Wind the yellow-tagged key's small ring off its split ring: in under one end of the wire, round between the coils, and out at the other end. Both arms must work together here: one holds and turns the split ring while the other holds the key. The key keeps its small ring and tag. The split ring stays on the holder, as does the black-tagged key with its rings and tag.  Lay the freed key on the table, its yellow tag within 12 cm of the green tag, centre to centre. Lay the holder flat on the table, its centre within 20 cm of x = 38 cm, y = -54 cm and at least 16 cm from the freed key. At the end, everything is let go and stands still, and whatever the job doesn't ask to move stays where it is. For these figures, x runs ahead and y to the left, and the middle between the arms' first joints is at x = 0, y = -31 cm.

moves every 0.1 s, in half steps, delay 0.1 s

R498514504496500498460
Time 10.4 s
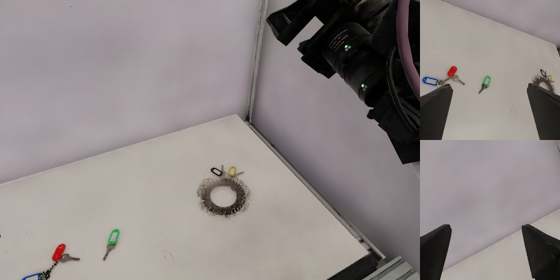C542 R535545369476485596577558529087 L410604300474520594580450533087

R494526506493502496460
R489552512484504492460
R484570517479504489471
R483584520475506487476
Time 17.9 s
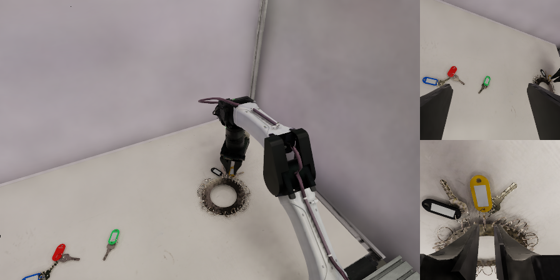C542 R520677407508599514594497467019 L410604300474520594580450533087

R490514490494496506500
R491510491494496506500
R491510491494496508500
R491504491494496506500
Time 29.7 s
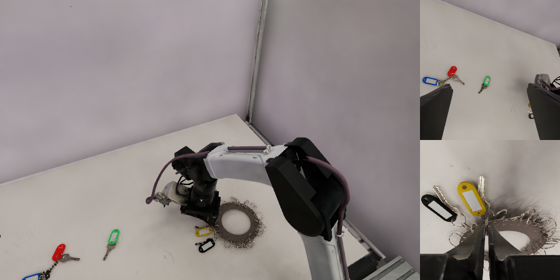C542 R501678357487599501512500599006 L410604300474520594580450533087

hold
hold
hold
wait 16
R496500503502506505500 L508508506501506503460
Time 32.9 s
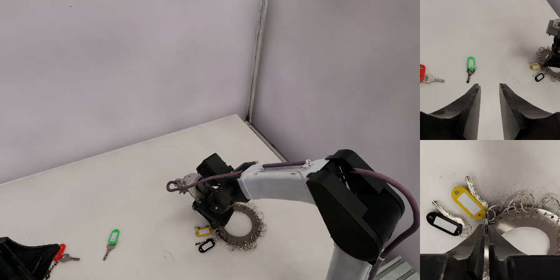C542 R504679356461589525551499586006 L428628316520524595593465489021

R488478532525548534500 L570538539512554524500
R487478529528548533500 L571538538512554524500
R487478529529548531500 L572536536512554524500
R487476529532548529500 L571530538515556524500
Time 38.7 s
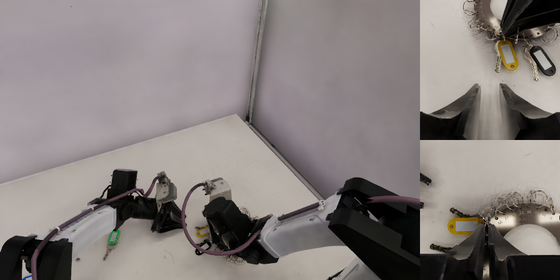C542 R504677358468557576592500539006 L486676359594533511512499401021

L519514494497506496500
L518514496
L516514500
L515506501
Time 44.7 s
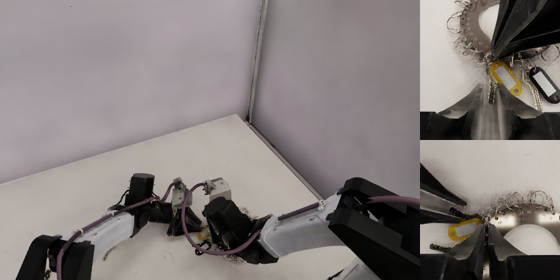C542 R504677357468557576592500539006 L496680357595529506507500400014

L496508495494494506500
L496508495494494506500
L496508495494496503500
L496508495495498502500
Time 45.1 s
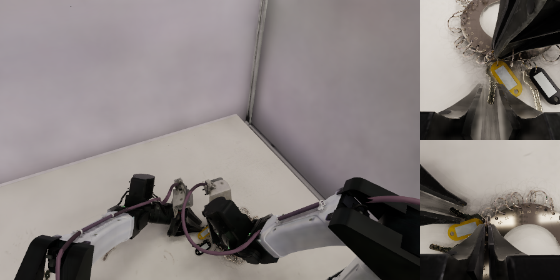C542 R504677357468557576592500539006 L496680357595531509509500400014

L496508495
L496508495495500502494
L496508495495500502494
L496506495
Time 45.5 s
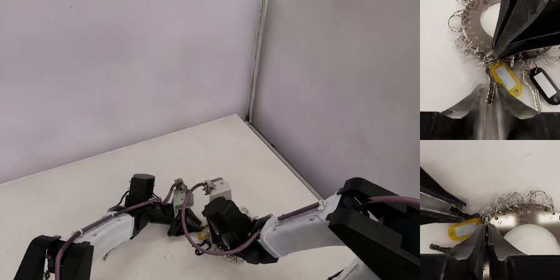C542 R504677357468557576592500539006 L496680357594532509509499400008

L497506496
L496506498
L496504498
L496504498498500499493
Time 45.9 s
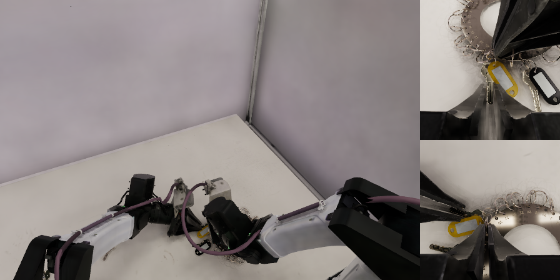C542 R504677357468557576592500539006 L496680357594532509510499400007

L496504498498500499493
L499506497498500499495
L497506496498500499495
L497506496497500501495
L497506496
L497506496
L497506496
L499506497
L499504497
L499504497
L498504499
L499504497
R496498500501494503500 L497502496498492499495
R489496499502486505500 L495500493498484499495
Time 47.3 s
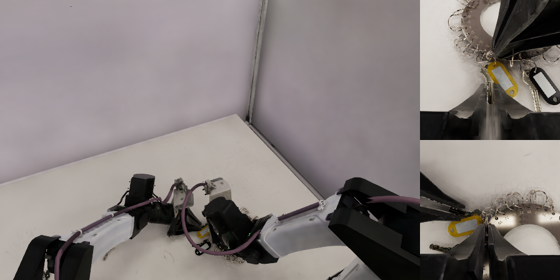C542 R504677357468557576592500539006 L496680357594532509510499400007

R488496498503476506500 L493500492498476499495
R489496494503466506500 L493498501500470500495
R496498495503462506500 L495494509500468500495
R501500494505460507500 L497494510500466500495
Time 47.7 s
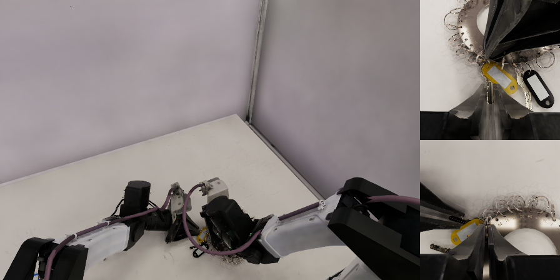C542 R501677357458556571587502550006 L494680353593532518520497402007

R502498492506458506500 L499490511503466499495
R503500490507456504500 L499488511503466499495
R503500490507456504500 L498486512503466499495
R506504489507456504500 L496486512503466499495
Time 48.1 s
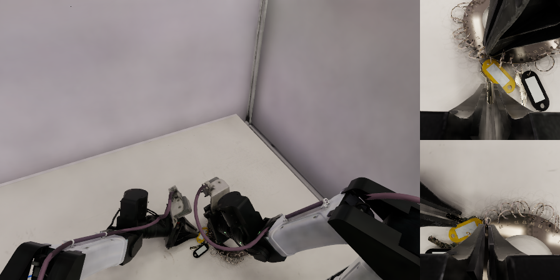C542 R501677357444554563576504565006 L493680352589533531534497406006

R510504490508458502500 L497486510503474499495
R512506490508460502500 L496488512504482497495
R516508495510468498500 L496488512504488497495
R521512500508476498500 L495488509505492498495
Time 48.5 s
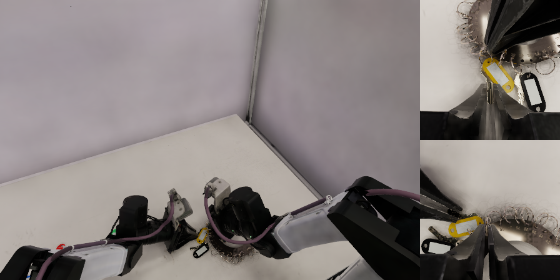C542 R501677357433552553564504577006 L493680352586533538542497409006

R518512500509484496500 L495488509505494498495
R518512500506492497500 L497488510504496500495
R518512500505496496500 L498488508
R520510501 L500488509
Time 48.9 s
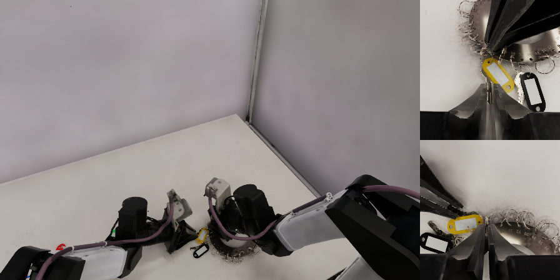C542 R501677357429551549558503581006 L493680351586533539542497410006

R520510501 L500488509
R520510501 L498488508
R518510500 L498488508
R515510501 L498488508
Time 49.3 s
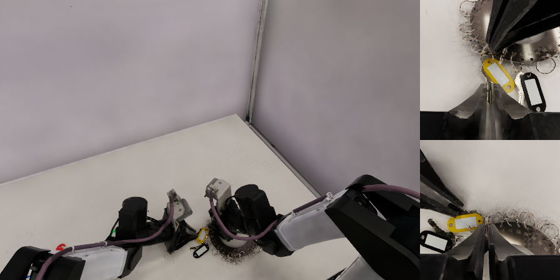C542 R501677356428550548557502582006 L493680352585533540543497410006

R514508503 L502490505
R512508502 L500490504
R511508501 L500490504
R511508501 L500490504
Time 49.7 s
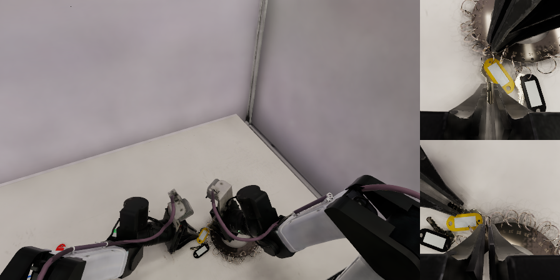C542 R502678356428550548557502582006 L493680352585534540543498410006

R511508501 L500490504
R508506502 L500490504
R508506502 L500490504
R508506502 L498492504
R506504501 L497492505
R506504501 L497492505
R506504501 L497492505
R506504501 L499492506
R505504503 L497492505
R505502503 L497494505
R505502503 L499494506
R505502503 L500494504
R505502503 L500494504
R505502503 L498494504
R505502503 L498494504
R505504503 L501494507
R505506503 L503494511
R505506503 L505496512
R502506501 L507498513
R501506498500500500514 L505504507
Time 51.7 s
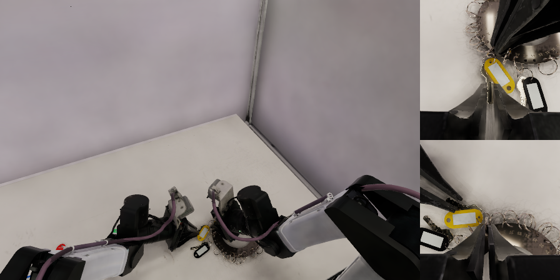C542 R503678357429551549558501582006 L494678353585533541544498410006

R499506497500500500506 L504506505
R498506495 L505506503
R483502484495492504500 L511502501
R481502481495490504500 L512502502
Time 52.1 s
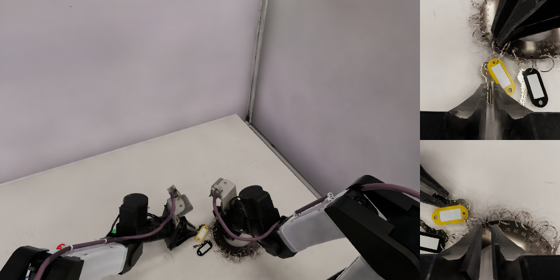C542 R505678359433551554562498579013 L492679354584534541545497411006

R483502482495490504500 L512502502
R483502484495492504500 L512502502
R487496486495492504500 L512502502
R489492487495494502500 L509504500
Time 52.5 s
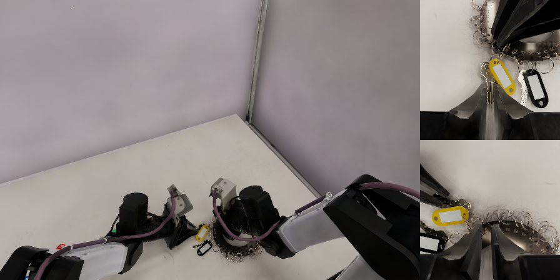C542 R505678359433551554562498579012 L493678354584534542545498411006

R497500480486494492500 L507506499
R502510474477496483500 L504508497
R503504472470496471500 L505506496
R505498473463496462500 L505502496
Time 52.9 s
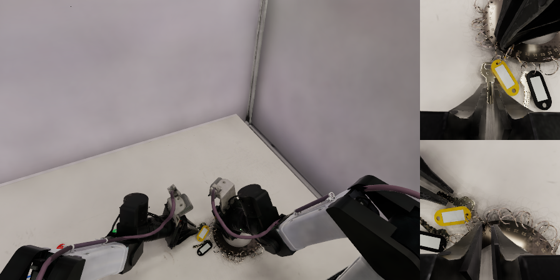C542 R505679358435556551561499579012 L493679355584533542545499411006

R506492476462496457507 L505500496
R510484481464498456507 L505500496
R508484486469498456505 L503500495
R507488490469498456500 L503500495
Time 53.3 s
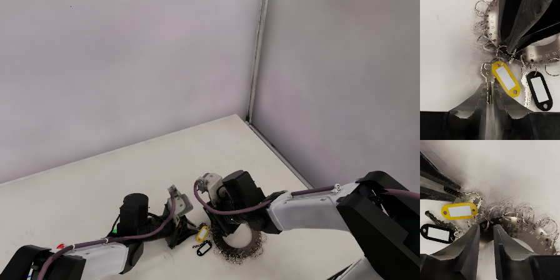C542 R504677357445573540560501580018 L493679355584533542545499411006

R506494492469498456500 L503500495
R508492493471498457500 L502502496
R508488493472498458500 L502500496
R506482492472498458500 L502502496
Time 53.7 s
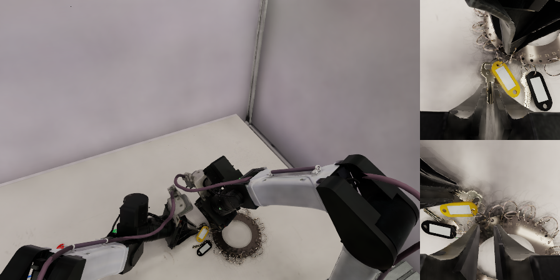C542 R504678357463589526560501580018 L493679355585533542545499411006

R506480492472498458500
R508480493471498460500
R510480490471498460500
R513480489471498457500
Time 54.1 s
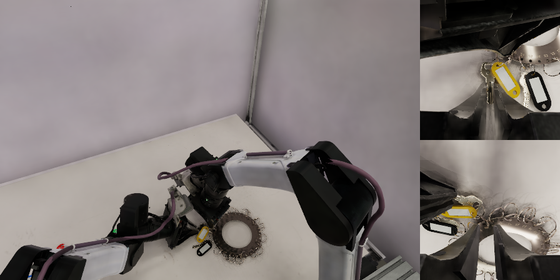C542 R503678358481597513560501580018 L493679354585533542544499410006

R512478486471498457500
R512478486469498456500
R515476485469498456500
R514476487471500457500
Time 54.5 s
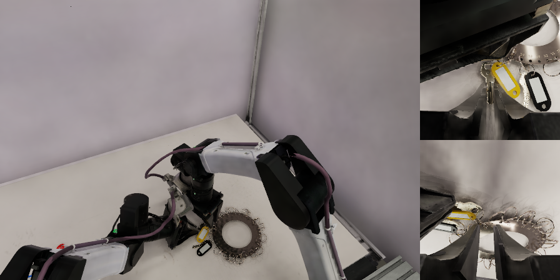C542 R501679359499600500559501581018 L493679354585533542544499410006

R511476488475500466500
R507476490482500474500
R506476492489500483500
R506480494495502488500
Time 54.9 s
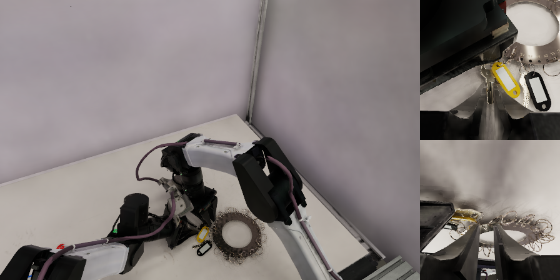C542 R501680359512599490558501581018 L493679354585533542544499410006

R506484492498502492500
R506486494
R506490494
R506492494
R506494494
R506496494
R506498494
R506498494
R504498493
R504498493
R506498494
R506498494
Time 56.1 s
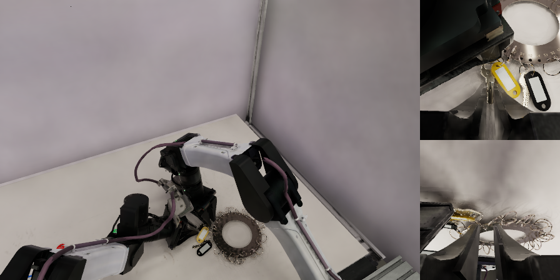C542 R501680359514598489559500581018 L493679354585533541544498410006

R506498494
R503498495
R502498496
hold
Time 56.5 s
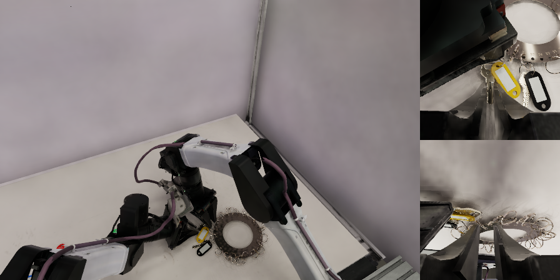C542 R502680358516598488559500581018 L493679354585533541544498410006

hold
R497496501
R496496503
R496496503
R496496503
R497498501
R497498501
R497498501
R497498501
R499498502
R497498501
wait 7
R498498499497496505500 L502500501
R497498496491492509500
R496498495484484514500 L501500503
